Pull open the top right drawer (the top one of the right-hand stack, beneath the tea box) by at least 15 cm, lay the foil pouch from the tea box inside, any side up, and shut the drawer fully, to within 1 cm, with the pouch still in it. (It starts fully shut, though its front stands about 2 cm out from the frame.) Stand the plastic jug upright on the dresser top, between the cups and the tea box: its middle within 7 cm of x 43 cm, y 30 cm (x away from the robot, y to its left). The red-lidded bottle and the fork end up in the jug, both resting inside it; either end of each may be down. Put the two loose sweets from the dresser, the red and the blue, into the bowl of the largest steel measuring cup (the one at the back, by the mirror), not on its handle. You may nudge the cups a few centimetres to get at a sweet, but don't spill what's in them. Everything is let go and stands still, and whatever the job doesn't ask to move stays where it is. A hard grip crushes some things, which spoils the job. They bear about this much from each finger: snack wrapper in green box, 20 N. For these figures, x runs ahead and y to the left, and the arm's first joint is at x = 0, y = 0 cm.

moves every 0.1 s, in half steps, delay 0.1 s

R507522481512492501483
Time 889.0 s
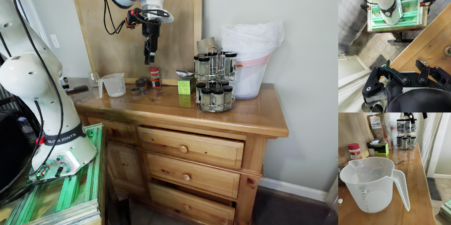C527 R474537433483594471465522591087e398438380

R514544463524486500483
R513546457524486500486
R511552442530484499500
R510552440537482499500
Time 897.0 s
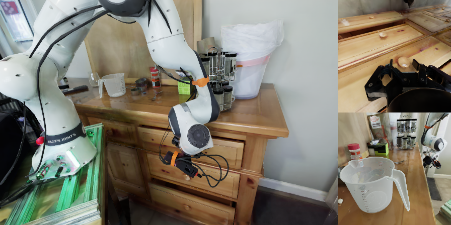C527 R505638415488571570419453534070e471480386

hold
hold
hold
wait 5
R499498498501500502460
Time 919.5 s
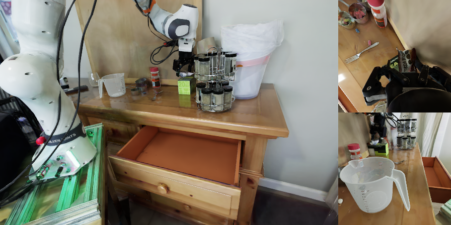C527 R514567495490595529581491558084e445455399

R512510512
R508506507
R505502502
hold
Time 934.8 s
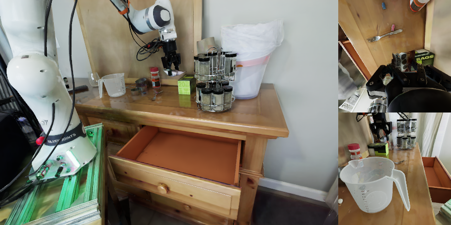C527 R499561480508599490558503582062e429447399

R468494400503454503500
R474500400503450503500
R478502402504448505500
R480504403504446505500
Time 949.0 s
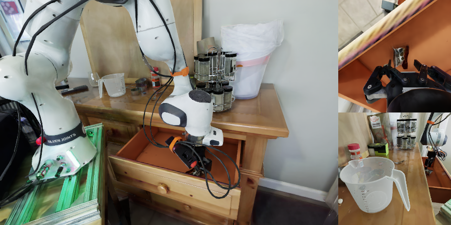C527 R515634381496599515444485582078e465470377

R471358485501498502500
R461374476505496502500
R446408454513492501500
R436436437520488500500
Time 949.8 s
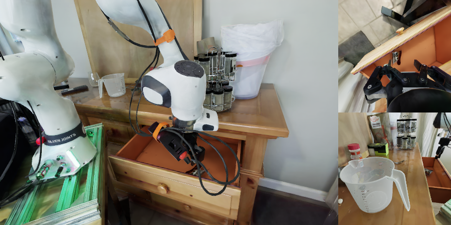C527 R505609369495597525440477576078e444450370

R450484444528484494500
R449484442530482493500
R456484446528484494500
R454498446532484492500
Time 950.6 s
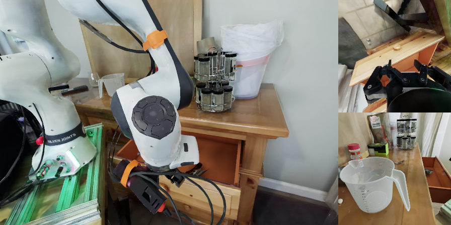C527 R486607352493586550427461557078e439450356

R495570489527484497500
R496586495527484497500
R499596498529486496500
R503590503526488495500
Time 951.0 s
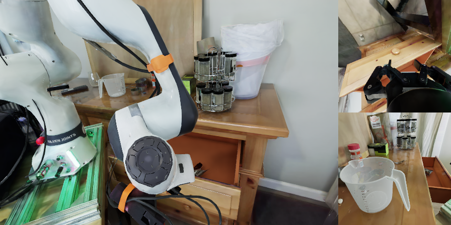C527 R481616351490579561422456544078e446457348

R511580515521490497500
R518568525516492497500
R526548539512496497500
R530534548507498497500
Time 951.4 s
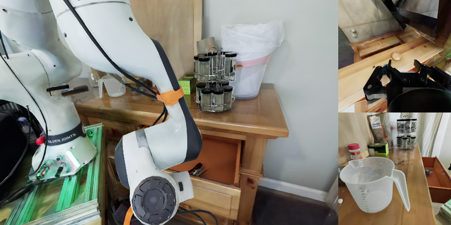C527 R479625353488573567420453536078e453466341

R531526550
R529526549
R534524559
R537522571
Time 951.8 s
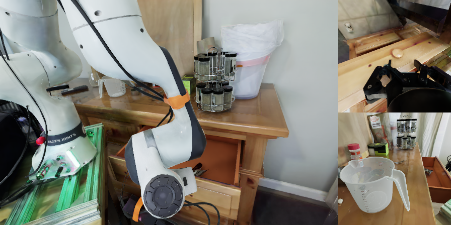C527 R482628361488570570419452534078e455469341

R531518563
R535516576
R539514586
R535514576
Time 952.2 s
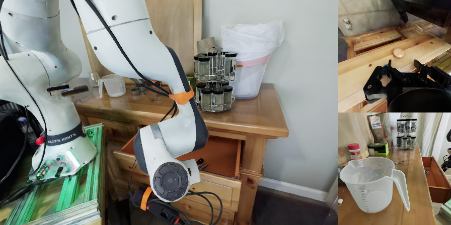C527 R486629370489571570418454534078e457470343

R536514585
R539514590
R534514579
R536514585
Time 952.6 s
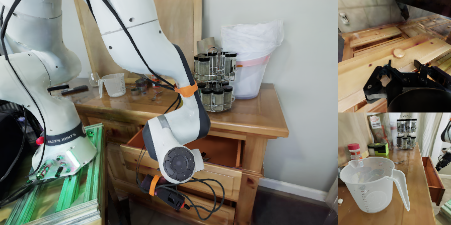C527 R490629379489571570418454533078e459470347

R539514590
R536514578
R540514587
R545514594
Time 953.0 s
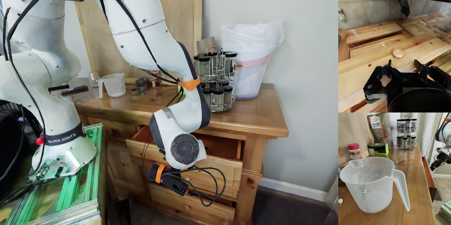C527 R494629391489571569418454534078e462471351

R542516582
R544516588
R544516588
R542516584
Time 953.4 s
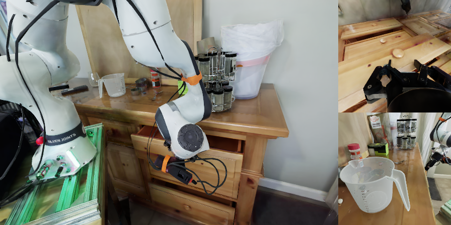C527 R498629400488571569418454534078e464472354

R534516566
R531516558
R529516550
R529516549
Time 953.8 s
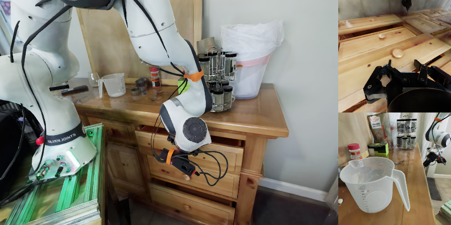C527 R501629408488571569418454533078e465473358

R528516547
R524516539
R524516538
R524516538
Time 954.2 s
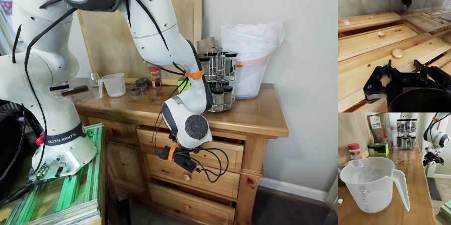C527 R503629412488571569418454533078e466474359

R524516538
R524516539
R524516538
R521516532
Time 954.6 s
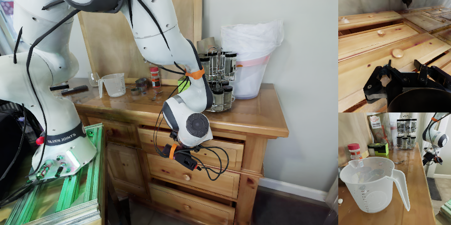C527 R504629415488571569418454533078e467474360

R519516527
R517516523
R518516520
R515516519
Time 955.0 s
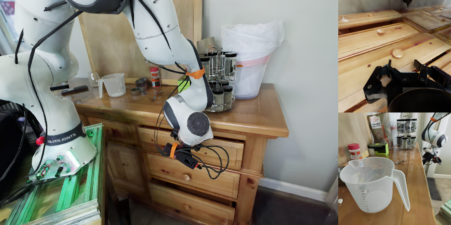C527 R505629416488571569418453533078e467474361

R513512514
R511508510
R511504510
R511502510
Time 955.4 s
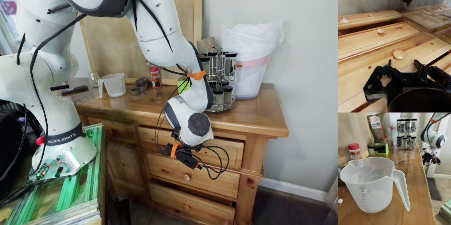C527 R505630417488571569419453534078e468475361

R511502510
R501478487
R487452462
R474424444497498497509
R460398426492498497509
R440380422487496495507
R425370422482492495500
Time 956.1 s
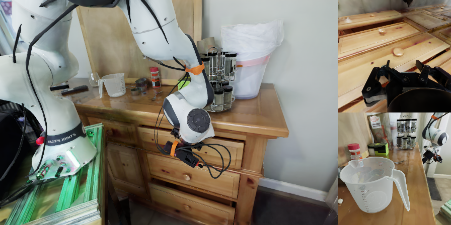C527 R506626414490572569418454535088e466472361

R415366433478492495500
R409366440476490496500
R408366452474492496500
R407368465473492495500
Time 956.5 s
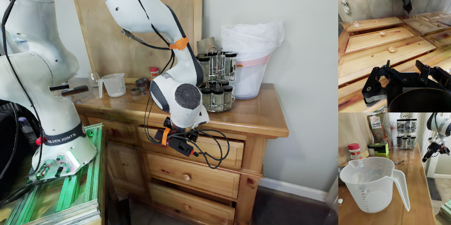C527 R500608406491578562415462536087e448454366

R408370482473492493500
R408372496473492493500
R408376505473492493500
R409378508472494491500
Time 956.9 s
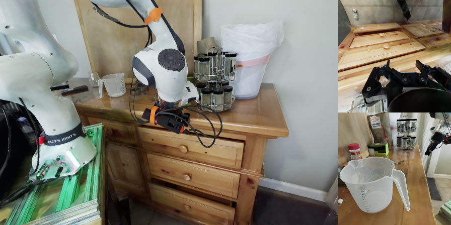C527 R494593406492583555413468537087e429443374

R426412496477496493500
R442446484483498497500
R456476472488500499500
R466496469493502503500
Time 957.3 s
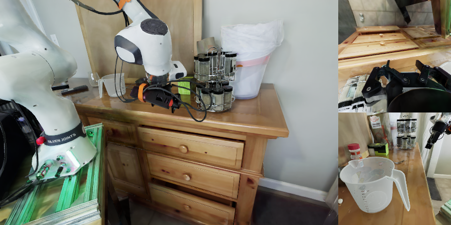C527 R486578411495589546410476537087e404438382

R472504473495500504500
R476504476495500504500
R482500480
R490496483
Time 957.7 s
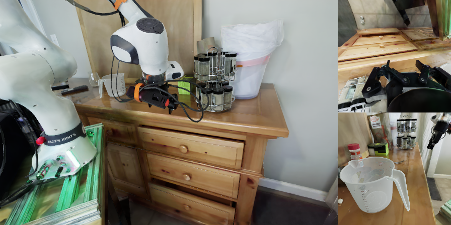C527 R483579409494590544410476537087e400438383

R496494491
R500494496
hold
hold
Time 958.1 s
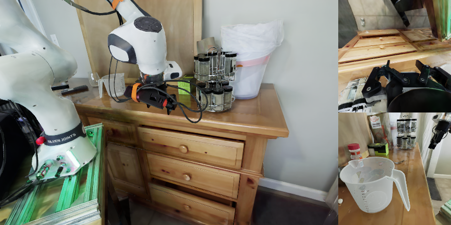C527 R482578407494590543411476538087e399439383

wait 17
R504498505e502500499
R508496512e503500497
R512490525500498500500e506500493
R515484544499498503500e509498487
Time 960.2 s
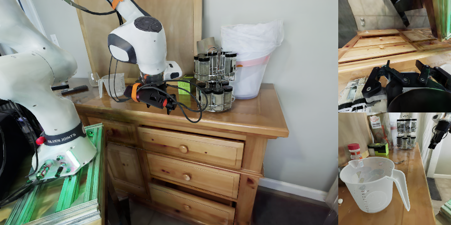C527 R482578407494590544410475537087e399438383

R522478563497496503500e515498484
R525474579495496504500e520498482
R527470593495496504500e525498482
R527468604494496505500e531498481
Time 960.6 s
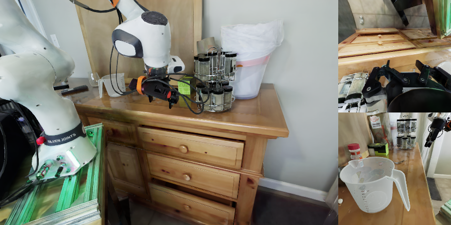C527 R484574416491590542410475535087e400438381

R527466613493496503500e537500485
R525466623491496504500e542500490
R520466631490498502500e547502496
R515466640489498500500e549504506
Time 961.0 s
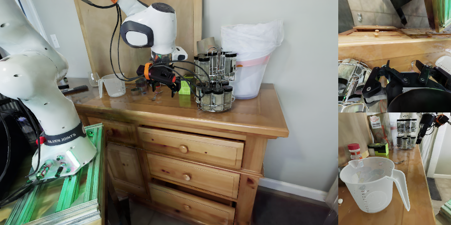C527 R487569430488591539410474534087e402438379

R511468646488500499500e550504514
R505468651488500497500e548506524
R498468655487502495500e545508532
R490468658488502492500e542508538
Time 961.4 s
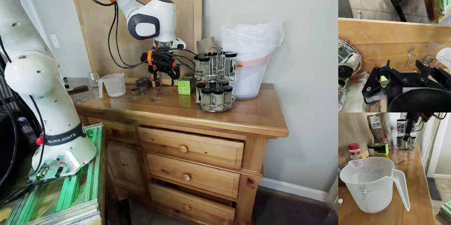C527 R487563453487594532409476534087e408439380

R484468659489502490500e536510545
R477468658490504487500e528510551
R471466654492504486500e520510554
R465466650493506485500e514512555
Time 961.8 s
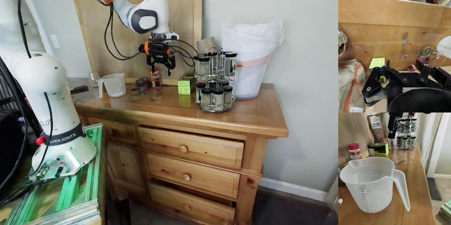C527 R483557475492596526408483535087e412440385

R459466646495506485500e507512554
R454466640497504484500e500512553
R449466631499504483500e495510551
R450466617501504484500e488510547
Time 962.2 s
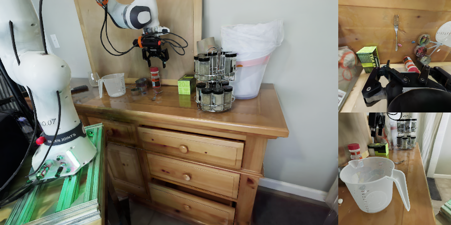C527 R476552495501597523407492537087e413441392

R456468601502504486500e484508542
R462472585503504488500e483508536
R471478568504502489500e485506529
R482484548503502492500e489504520
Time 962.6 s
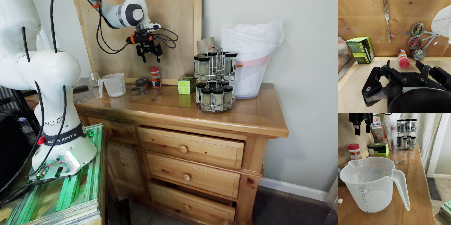C527 R469548508507597523407497538087e411442397

R494490529e493504514
R499494518
R500496511
R498496510
